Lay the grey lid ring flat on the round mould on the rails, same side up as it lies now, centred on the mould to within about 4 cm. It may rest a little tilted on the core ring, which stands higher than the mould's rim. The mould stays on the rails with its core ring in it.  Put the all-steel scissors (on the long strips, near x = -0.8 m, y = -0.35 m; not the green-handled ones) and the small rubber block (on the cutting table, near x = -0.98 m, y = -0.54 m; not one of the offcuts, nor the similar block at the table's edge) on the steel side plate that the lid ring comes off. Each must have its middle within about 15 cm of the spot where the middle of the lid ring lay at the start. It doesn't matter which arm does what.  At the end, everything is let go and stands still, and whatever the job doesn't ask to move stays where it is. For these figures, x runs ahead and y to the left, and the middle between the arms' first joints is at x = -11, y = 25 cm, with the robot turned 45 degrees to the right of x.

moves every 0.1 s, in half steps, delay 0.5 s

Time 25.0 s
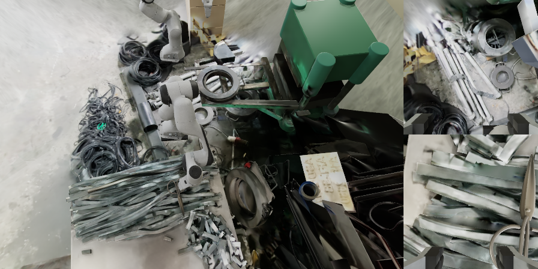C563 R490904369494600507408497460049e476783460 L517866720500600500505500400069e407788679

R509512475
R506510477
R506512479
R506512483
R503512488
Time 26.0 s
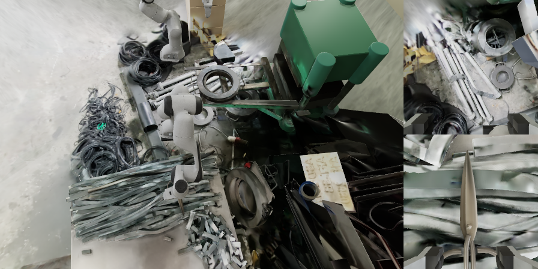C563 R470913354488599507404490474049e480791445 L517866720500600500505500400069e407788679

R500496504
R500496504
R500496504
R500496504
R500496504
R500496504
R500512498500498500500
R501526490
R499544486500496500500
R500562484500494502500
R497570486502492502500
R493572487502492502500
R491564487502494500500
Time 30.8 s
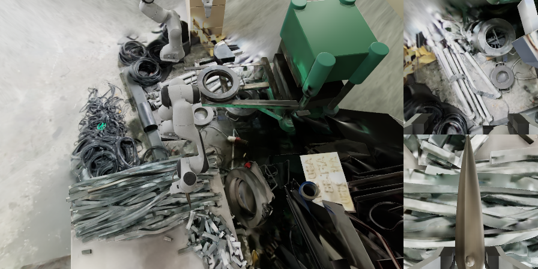C563 R481899360487599506405490472027e477784457 L517866720500600500506500400069e407788679

R499504494
R499504494
R501504494
R501502492
R501500492
R501498492
R501498494
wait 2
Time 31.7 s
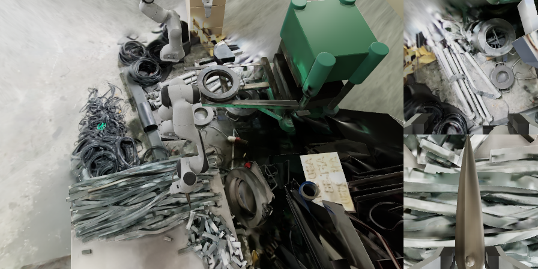C563 R481899361487599507405489472027e477784457 L517866720500600500506500400069e407788679

hold
hold
R512500501500496500490e504500500
R550498499500488500490e514502501
R608496501500474502490e530506503
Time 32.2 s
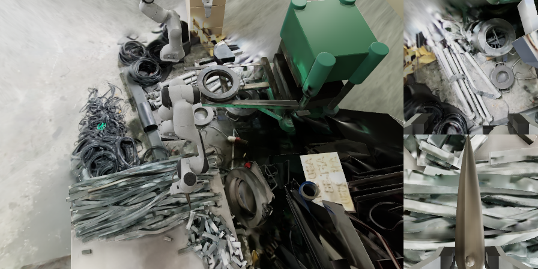C563 R481899360487599506405489472027e478785457 L517866720500600500506500400069e407788679

R682494511500458502490e550510505
R752492530500442502490e569514511
R811492564500428504490e584518521
R730496556500444504490e565514515
R752494590500438504490e572518523
R783492638500428504490e581520538
R718492613500442502490e561516530
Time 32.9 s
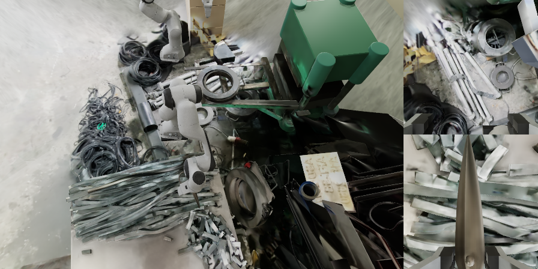C563 R497898360486599503409489460027e481785457 L517866720500600500506500400069e407788679

R765490680500428502490e573520550
R670494626500450502490e549516533
R716492705500434502490e561520554
R648494648502452502490e544516539
R697490751502430500490e556522566
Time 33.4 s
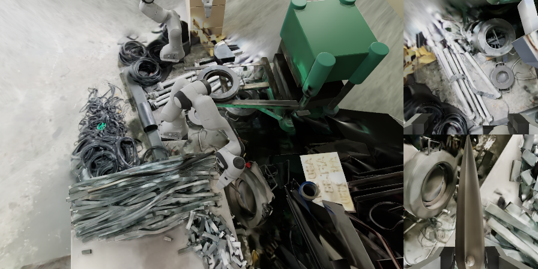C563 R551897378487599496434488426027e495788463 L517866720500600500506500400069e407788679

R638492687502448502490e541516548
R667488797502428500490e548522577
R611492714500448500490e534518556
R622488824502430498490e540522584
R577490731502448500490e528518561
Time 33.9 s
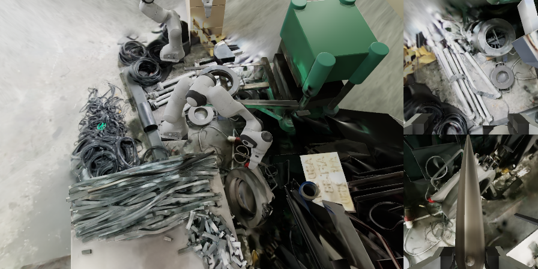C563 R592896413490599491466489407027e506791472 L517866720500600500506500400069e407788679

R570486841504430500490e529524591
R542488741502448500490e520518564
R519482848504432498490e516524594
R505486744502450500490e511518566
R469480841506434501490e505524593
